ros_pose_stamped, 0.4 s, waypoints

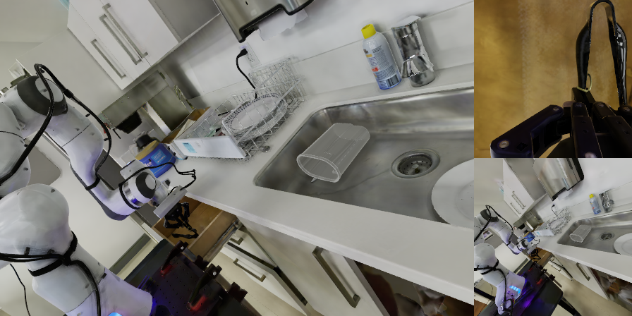R 291 369 -94, 0 0 -100, -100 1 0, 6. Camera 164 -696 443, 38 84 -38, 63 -54 -55
pose: {position: {x: 0.2914, y: 0.3689, z: -0.0942}, orientation: {x: 0.705, y: -0.709, z: 0.002, w: 0.000}}
gripper: {position: 0.0062}

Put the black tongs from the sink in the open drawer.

pose: {position: {x: 0.2959, y: 0.3752, z: -0.1310}, orientation: {x: 0.704, y: -0.710, z: 0.002, w: -0.002}}
gripper: {position: 0.0004}
